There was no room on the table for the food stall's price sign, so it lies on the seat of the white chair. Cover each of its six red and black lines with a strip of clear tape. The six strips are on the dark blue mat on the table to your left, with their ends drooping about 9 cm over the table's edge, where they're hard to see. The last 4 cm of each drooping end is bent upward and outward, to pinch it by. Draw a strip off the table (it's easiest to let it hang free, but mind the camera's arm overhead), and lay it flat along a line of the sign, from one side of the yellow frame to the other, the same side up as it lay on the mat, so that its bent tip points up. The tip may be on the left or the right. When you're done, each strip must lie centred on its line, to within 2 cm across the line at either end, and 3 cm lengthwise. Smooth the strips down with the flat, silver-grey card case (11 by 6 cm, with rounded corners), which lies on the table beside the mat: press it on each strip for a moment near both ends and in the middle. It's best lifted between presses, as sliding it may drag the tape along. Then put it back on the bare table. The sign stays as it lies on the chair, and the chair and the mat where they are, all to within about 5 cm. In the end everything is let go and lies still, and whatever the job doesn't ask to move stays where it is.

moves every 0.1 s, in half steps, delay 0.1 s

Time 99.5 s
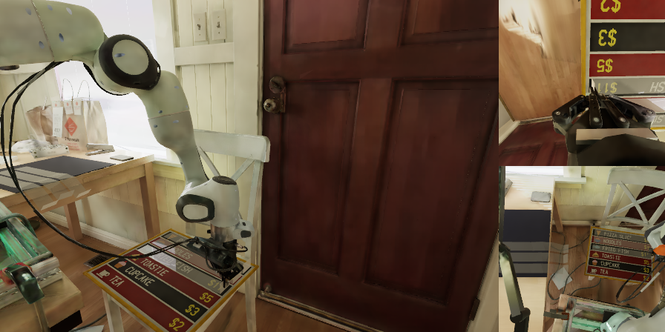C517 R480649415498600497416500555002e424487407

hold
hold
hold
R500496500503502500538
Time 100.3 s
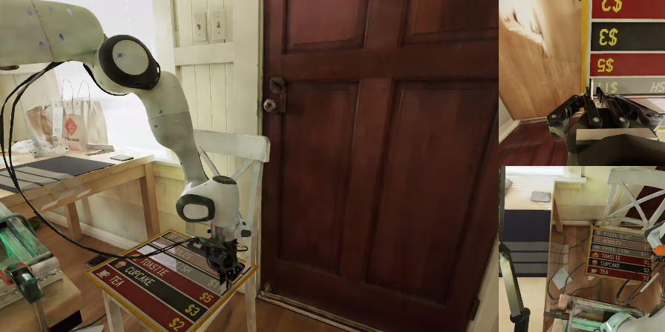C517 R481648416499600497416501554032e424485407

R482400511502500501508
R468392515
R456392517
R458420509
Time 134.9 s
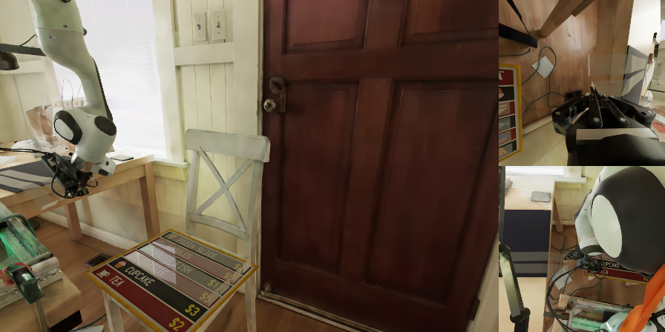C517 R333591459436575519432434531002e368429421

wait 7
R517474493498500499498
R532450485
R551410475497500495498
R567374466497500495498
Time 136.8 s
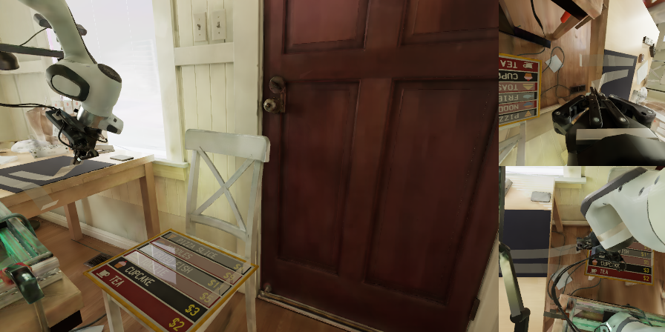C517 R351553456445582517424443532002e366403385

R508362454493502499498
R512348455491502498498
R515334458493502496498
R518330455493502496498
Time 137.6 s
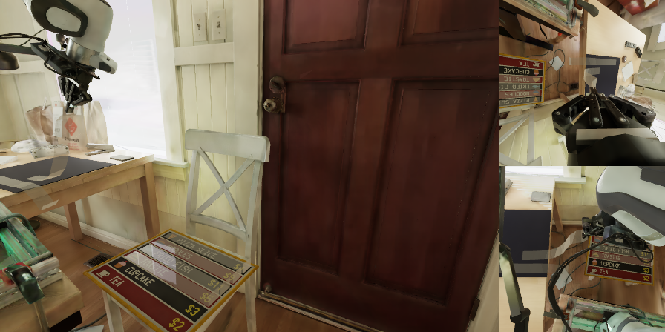C517 R355509452449585515422447533002e357399342

R523356462489502491498
R526372464488502490498
R520418467488504492498
R516460472488504492498
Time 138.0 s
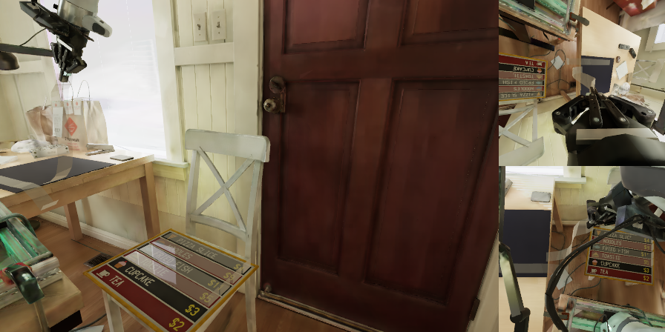C517 R357488451452586516420449532002e353402331

R514490472488502495498
R512504474487502497498
R512506474487502497498
R512504474487502497498
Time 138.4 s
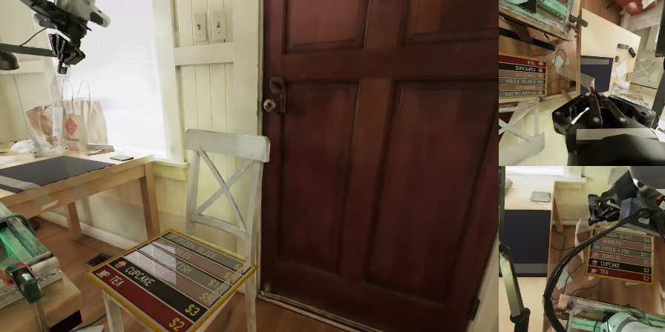C517 R357487450453587515420451533002e351403329

R510502482491502498498
R506498490
R502498494
hold
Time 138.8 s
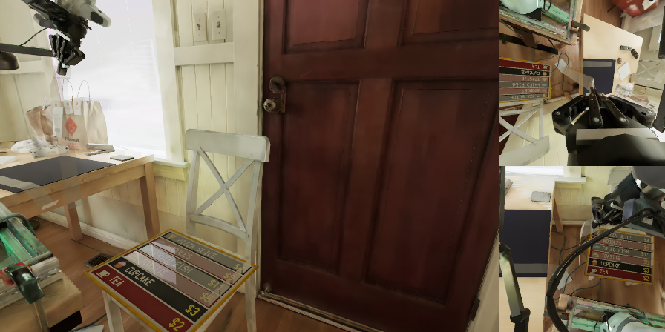C517 R359487447453588512420453536002e351403329

hold
hold
hold
hold
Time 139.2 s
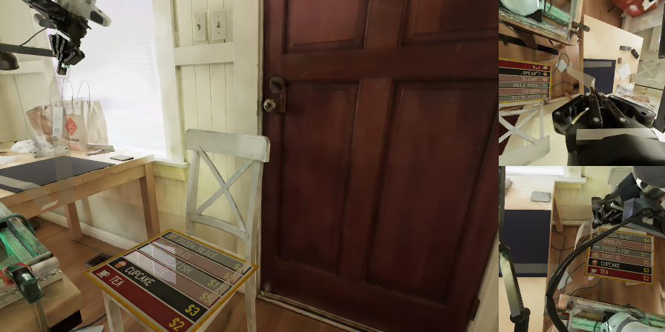C517 R359487447454588511420453536002e351403329

hold
hold
hold
hold
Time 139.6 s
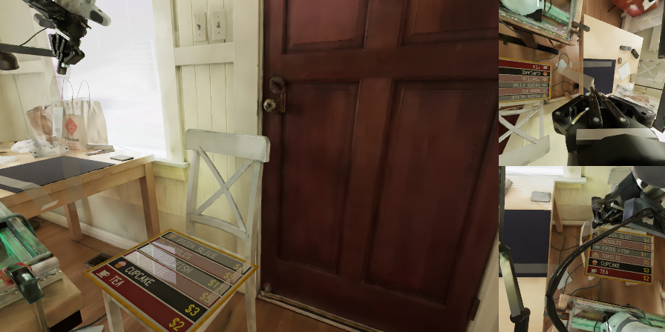C517 R359487447454588512420453536002e351403329

hold
hold
hold
hold
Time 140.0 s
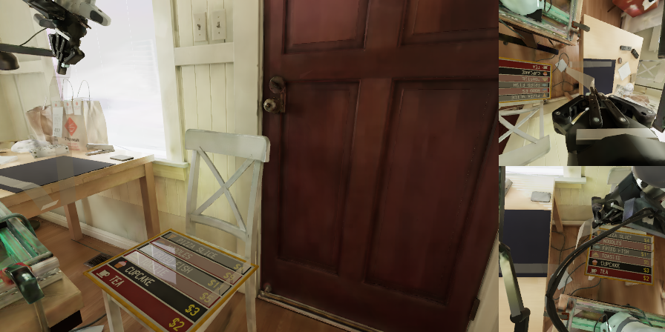C517 R359487447454588512420453536002e351403329

hold
hold
R498530509498502499498
R497558519497504497498
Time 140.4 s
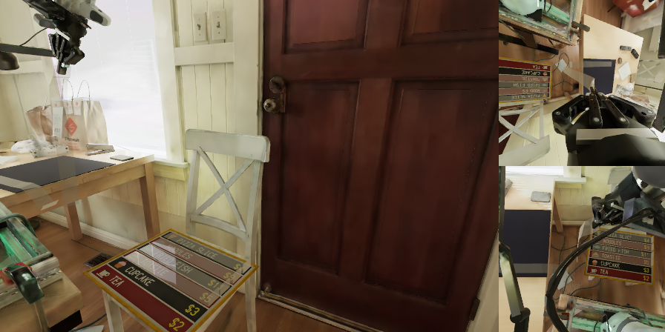C517 R359487447454588511420453536002e351402330

R499560520
R499576531498506496498
R500584540498506496498
R498594546498508496498
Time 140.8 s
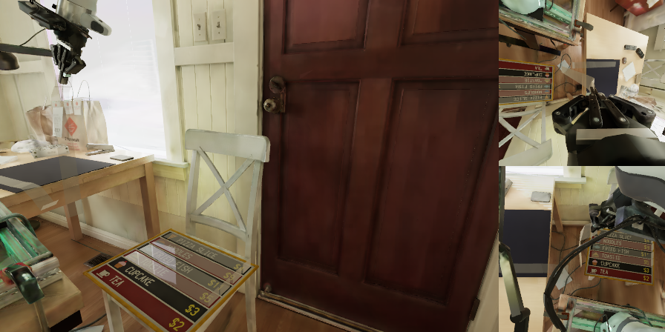C517 R359497448456589510419456538002e352401333

R496580541500506497498
R494582543500506497498
R493586544500506497498
R493594547500506497498
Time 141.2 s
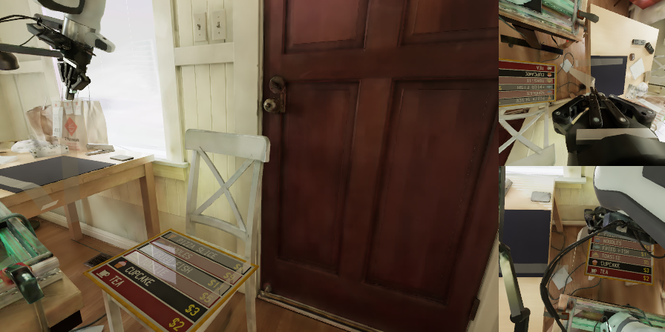C517 R359508452459591509419459542002e354399342

R491580540
R496584539498506499498
R498590538500506497498
R501598538500506497498
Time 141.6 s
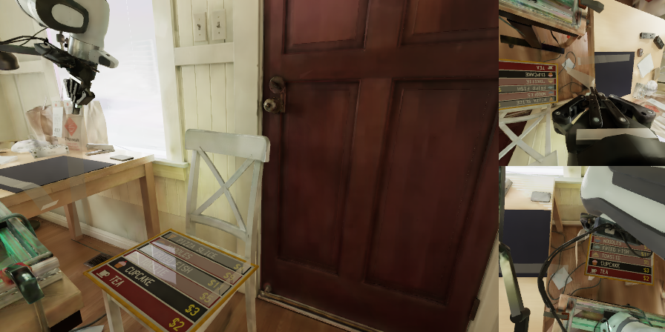C517 R359520455461592508419462545002e357397352

R498584533
R503588527500502497498
R512592523501502496498
R517600523501502496498
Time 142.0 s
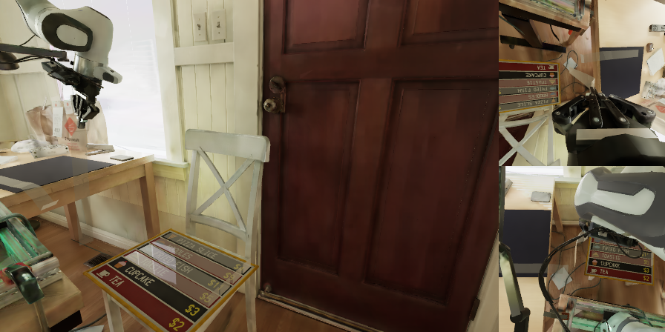C517 R360533457464593507420465548002e360398364

R514584520
R518586513501502496498
R526588510500502494498
R533594505500502494498
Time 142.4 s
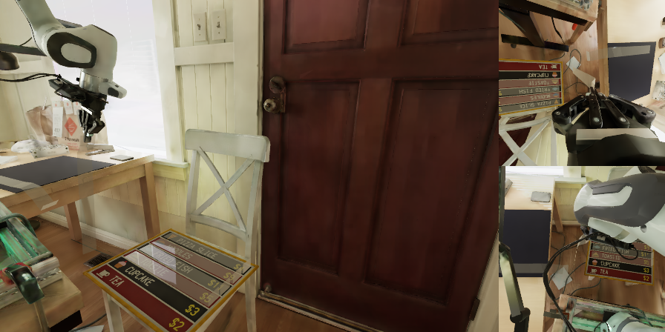C517 R363543457465594506419467549002e364399373

R530580505
R540580497501502496498
R549580492501502496498
R557584486500500494498
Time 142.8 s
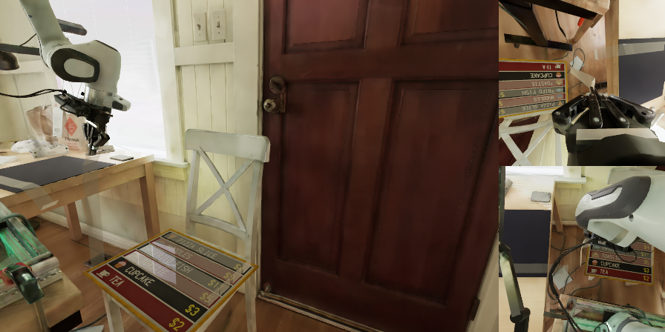C517 R367554455467594505419469551002e367401382

R549572489
R552572486500500494498
R556574485501500493498
R562578477501500493498
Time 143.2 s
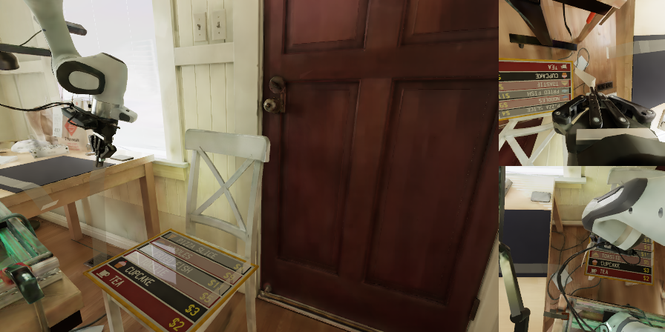C517 R373563451469595503419472551002e371405389

R553568482
R555570479500500494498
R559574477500500494498
R565580474499500492498
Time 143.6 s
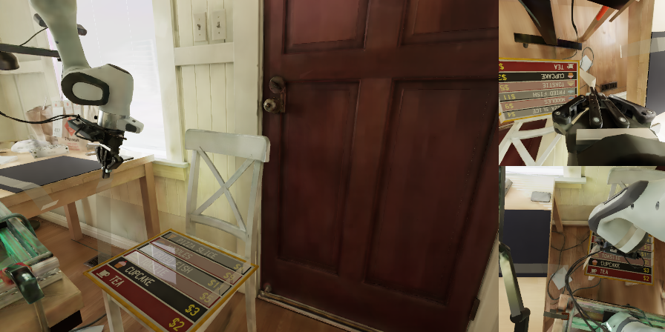C517 R380571446471596503418474552002e376408395

R557570480501498493498
R558574476498498493498
R561576476498498493498
R567582471499500492498
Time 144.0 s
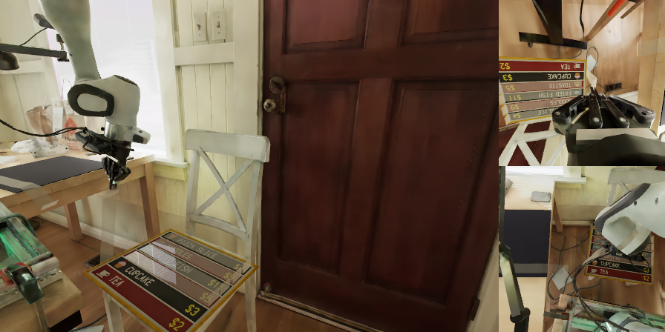C517 R388579442473596501418476552002e382413401

R558572476499500492498
R558576473498500493498
R559578472498498493498
R564582469498498490498
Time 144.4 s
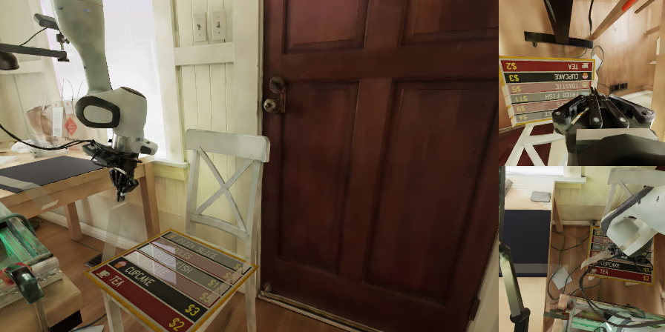C517 R395588437475597500417478552002e388420405

R555572473499498492498
R556576469498498493498
R557578468498498493498
R563584464498498490498
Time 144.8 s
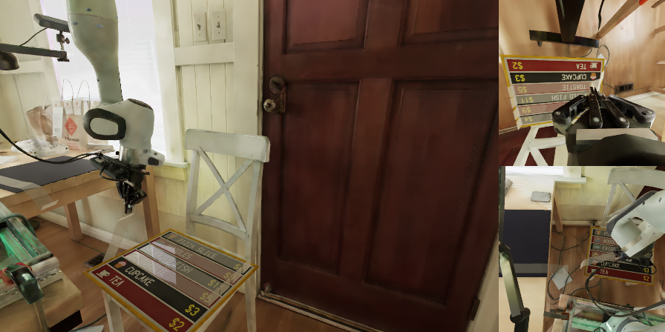C517 R402596433477597499417481552002e395427409

R553572469498498490498
R554576468497498492498
R556578466497498492498
R564584463498498490498
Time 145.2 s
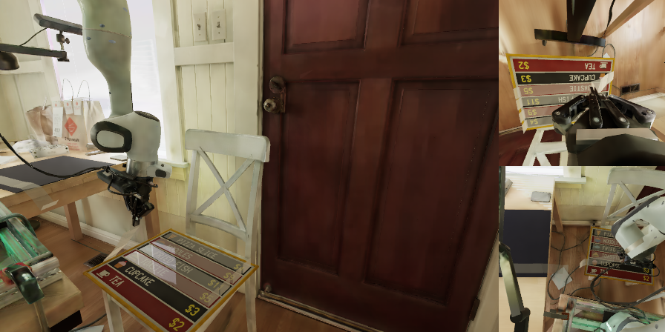C517 R409605428479598498417483552002e403434411

R556574466498498490498
R557578462497498492498
R558580460497498492498
R564584457495496490498
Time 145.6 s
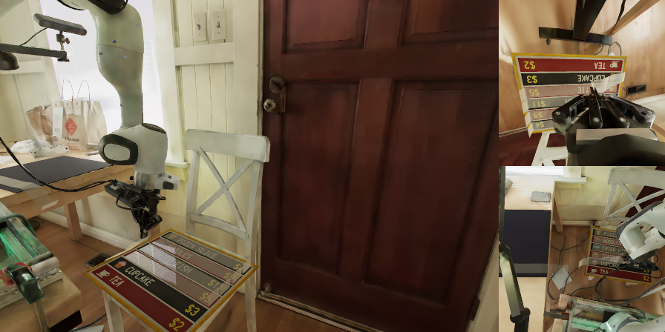C517 R417613424481598497417485553002e409443411

R555574461495496490498
R557576459495496490498
R561580457495496490498
R566586454495494490498
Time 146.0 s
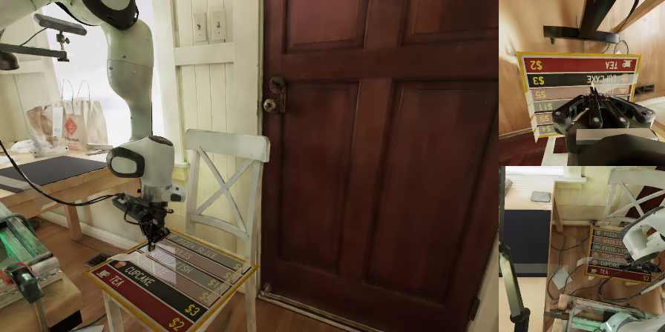C517 R424622419483598496417488554002e414451411

R557574459495494490498
R556578456495494490498
R559580453495494490498
R565584450495494490498
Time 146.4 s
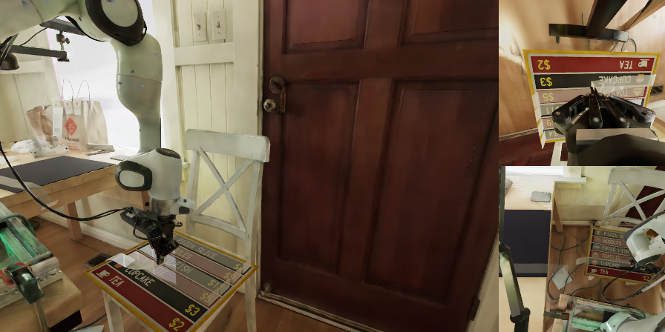C517 R431630414485599495416490554002e419460410

R554572457495494490498
R560570452495494490498
R566566449495494490498
R573566444494494489498
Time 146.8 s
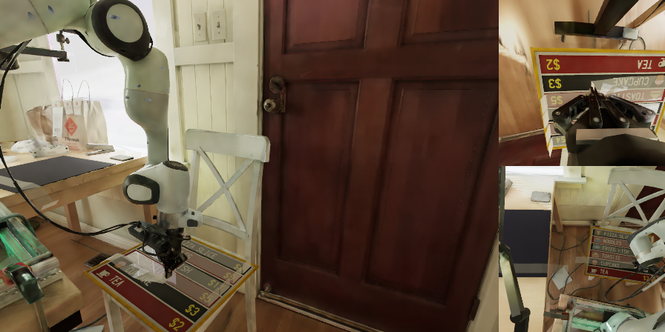C517 R439638409488599493416493554002e422468409

R579556439495494490498
R582548436495494490498
R577538439495494493498
R568532446497496495498
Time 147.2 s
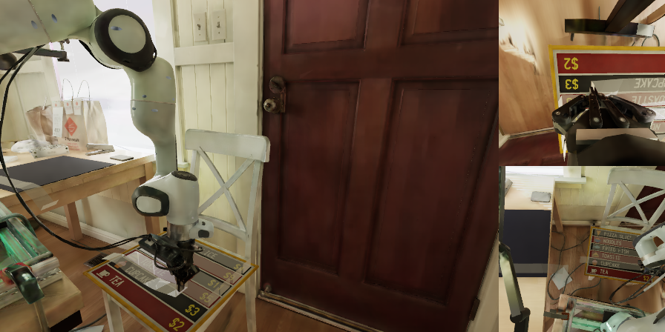C517 R451643402492599492416498554002e425474406

R556528454
R545524460
R534522464497496500498
R528520468
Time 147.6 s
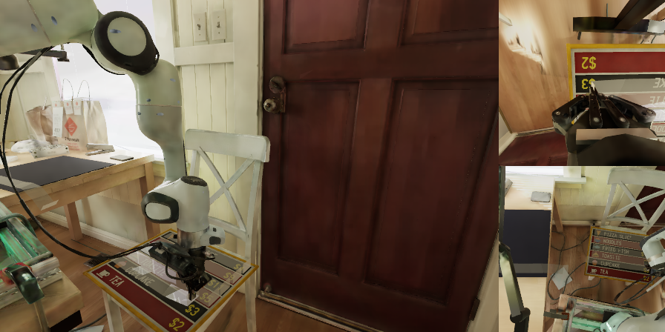C517 R459644397494599492416499555002e427476403

R517520475
R513520476
R511520478497496500498
R513518476
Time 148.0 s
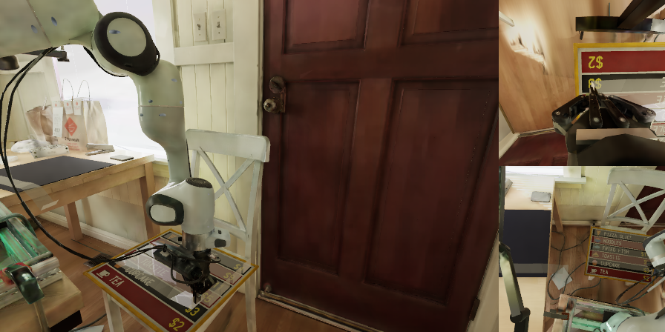C517 R462645395494599491417500555002e428477403

R514518475
R515518473497498503498
R510516477
R506516478
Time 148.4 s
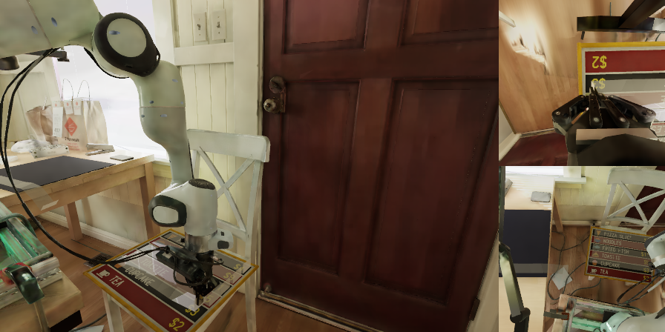C517 R465645394494599491417500556002e428478402

R502516483
R498516485
R498516485
R498516485
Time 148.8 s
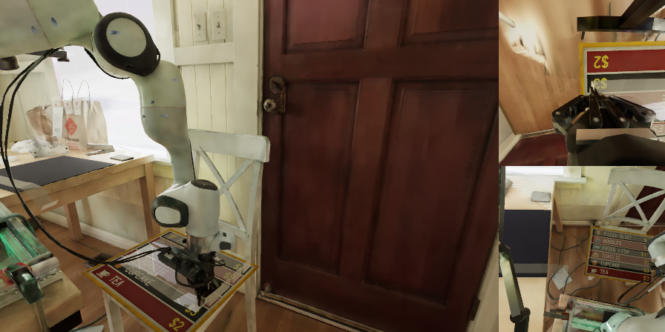C517 R465645393493599491417499556002e428478402

R498514487
R498510490
R501506496
hold
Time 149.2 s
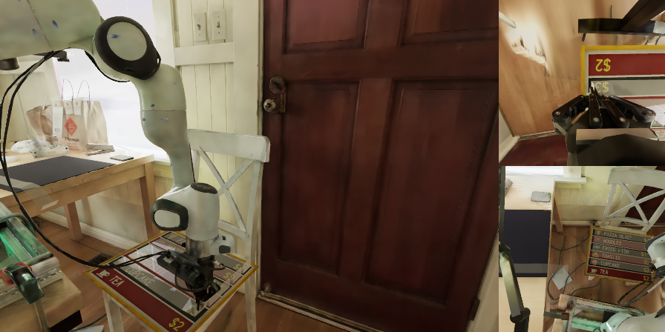C517 R464647391493599490417499555002e428480402

hold
hold
R499496502
R497496500
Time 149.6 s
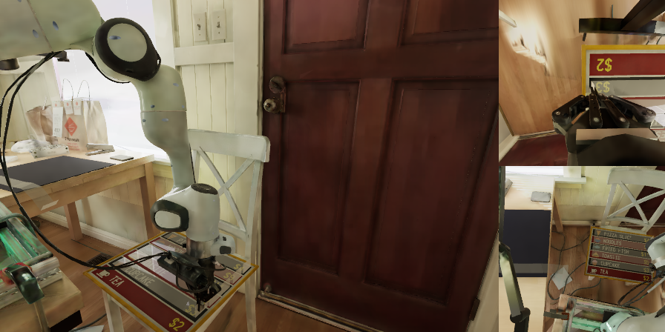C517 R465648391493599490416500554002e428480402

R497496500
R497496500
R497496500
R497496500
R497496500
R498496499
R498496499
R498498499
R497498500
R497498500
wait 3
R499494502501500498538
R499492502501500498538
R502474504501500498536
R503458505501500498526
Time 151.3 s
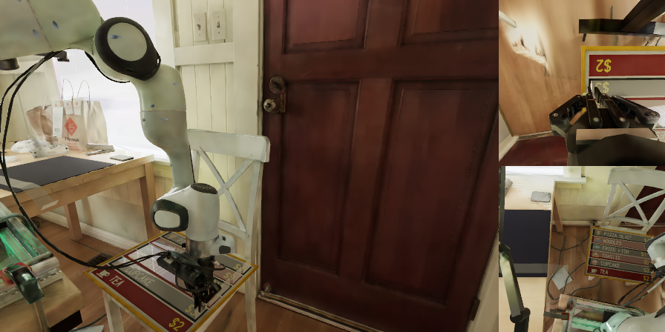C517 R464647391493599490416499555023e428478402

R498430514501500498517
R490410521501500498508
R481404525
R472408526
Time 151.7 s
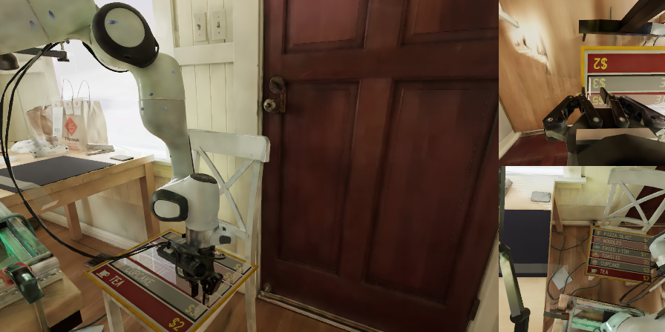C517 R465638394494599491416500554040e427471403

R476434516
R482460506
R491482498
R497494495
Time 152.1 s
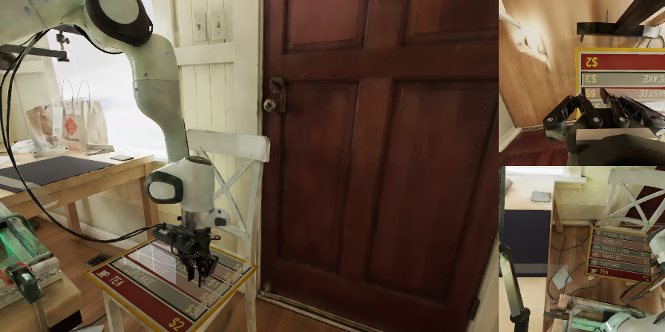C517 R461629396494599491416500554040e424463405

hold
hold
R503500505
R503500505
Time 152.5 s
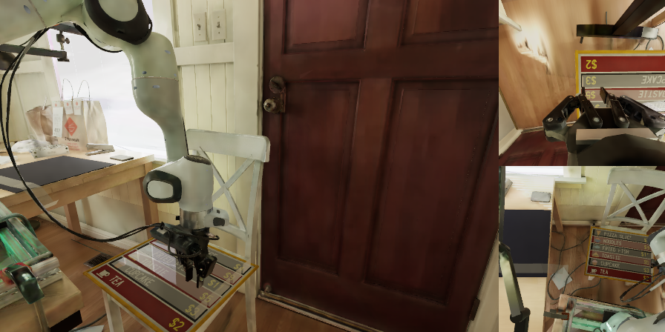C517 R461629395493599490416500555040e424462405

R503500505
R503502505
R502502504
R502502504
R502502504
R502502504
R502502504
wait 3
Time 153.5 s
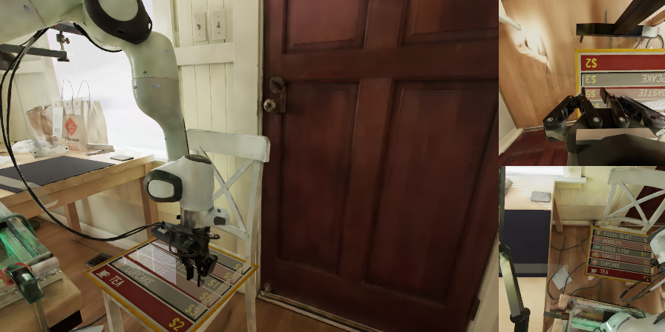C517 R462629396494599491416500555040e424462405

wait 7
R484500510500500503500e492498509
R440494538504498514500e477484523
R372480580509494529500e455464540
R299458622516490543500e429438555
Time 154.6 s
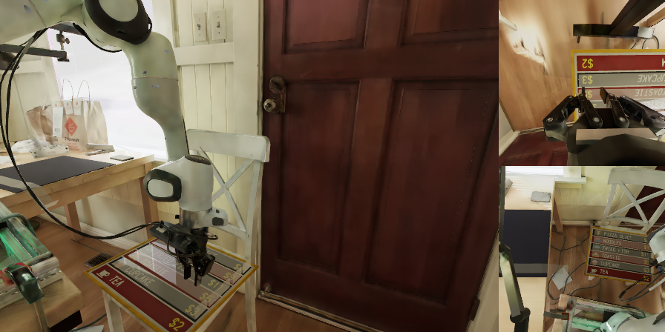C517 R455630400487599493417493555040e421460408

R227426650522486554500e402410564
R288426607516488540500e421418545
R256402601517486544500e406406538
R220380596523486552500e397396527
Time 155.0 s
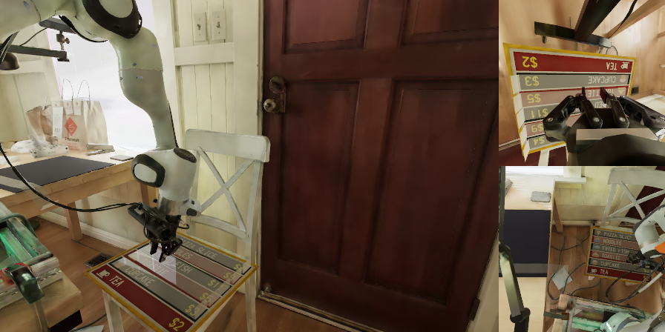C517 R419623423463593501419467548040e409453416

R285400562520490541500e426416512
R264382558523488544500e411410508
R250368550525488548500e406410501
R313394529519492535500e430428495
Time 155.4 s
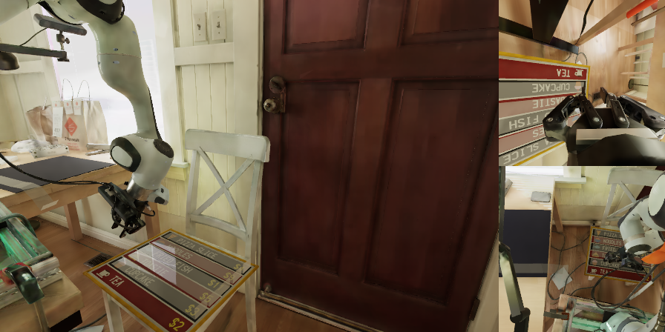C517 R374607439436576512431437536040e395442421

R320392518518490531500e427428490
R345398508516492527500e435434486
R375412500514494523500e449444482
R430442489508496512500e466458484
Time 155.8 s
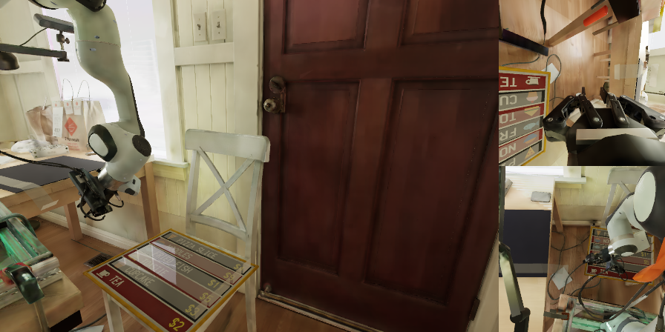C517 R351595444425565515440425527040e387436421

R473466482
R497480482
R506488481
R507490482
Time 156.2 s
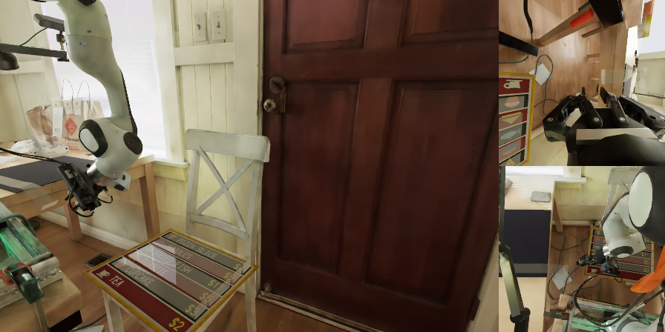C517 R347592444424563515441423525040e384433421

R507490482
R507490485
R505492491
R504494495
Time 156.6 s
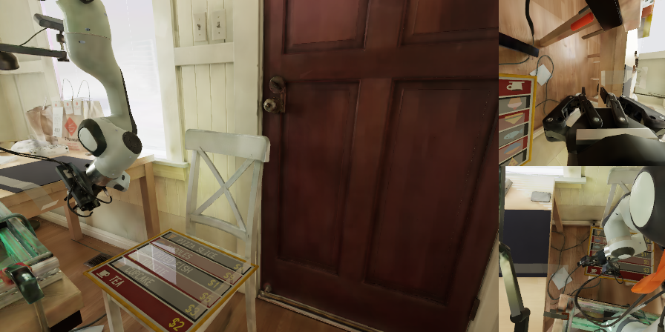C517 R348591442424563515441423526040e384432420

hold
hold
hold
hold
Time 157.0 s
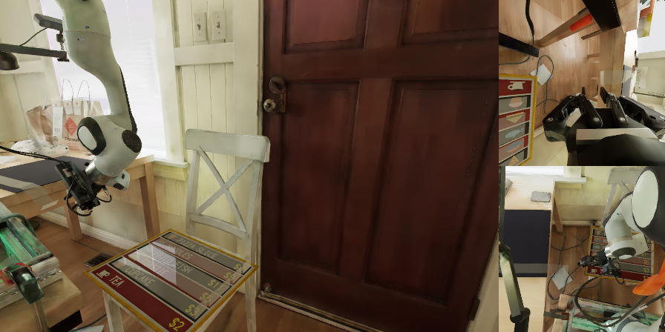C517 R348590442424563516441423526040e383431419

R470496503
R441490510500498497500
R441490510
R431494512501496496500
R435500510502496491500
R451504508501498490500
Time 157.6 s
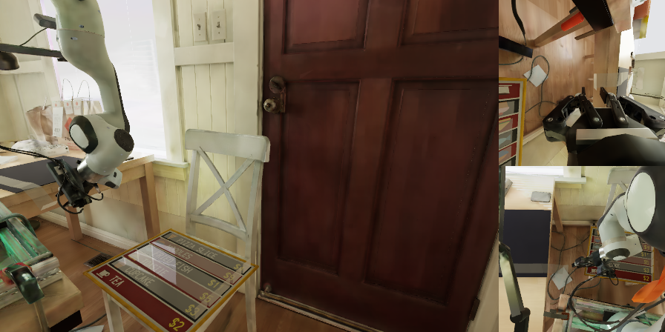C517 R338588444423562516443422524040e380430420

R458516506499498492500
R465522504499500492500
R469528505498500493500
R473532503498500493500
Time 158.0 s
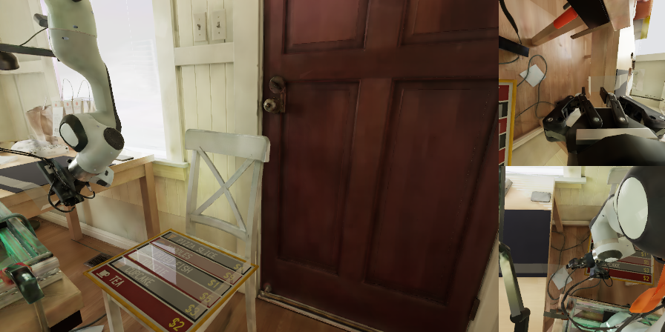C517 R332588445424562516442422523040e377430420

R477534502498500493500
R480538504498500493500
R482538506497500495500
R481540507497498495500
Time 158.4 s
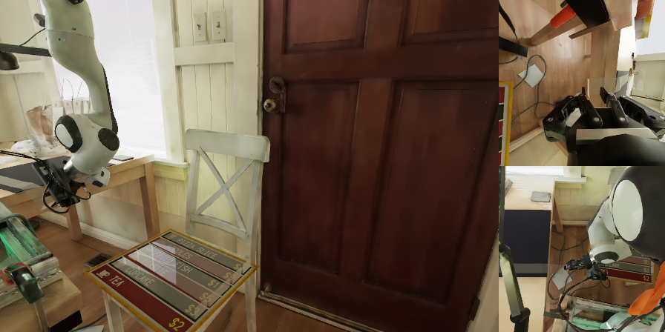C517 R329589444424563516441422524040e376431421

R482540508497498495500
R483540507498500493500
R488536508498500493460
R490532505498500493460
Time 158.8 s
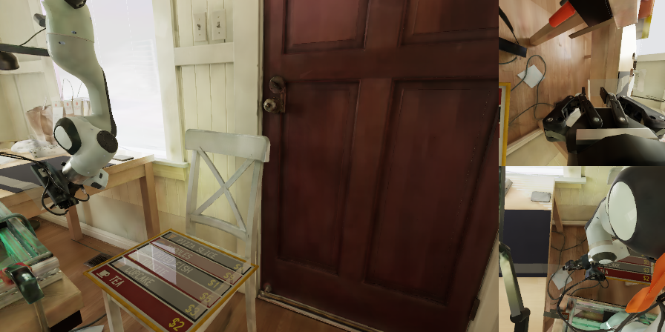C517 R328591445424563516441423523037e375433423

R493528505497500495463
R495526506497500495473
R495526506497500495483
R495526506497500495493
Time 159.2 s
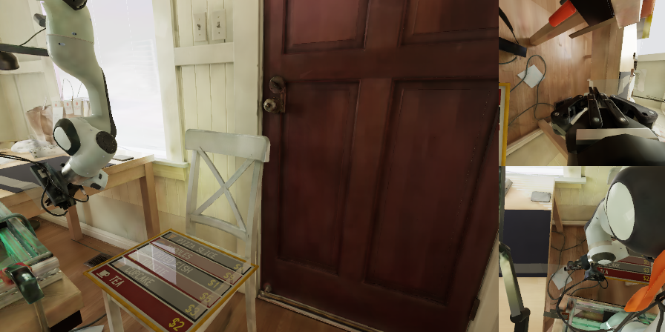C517 R328592445424563516441423524002e375434423

R495524503
R494518500
R497510500
hold
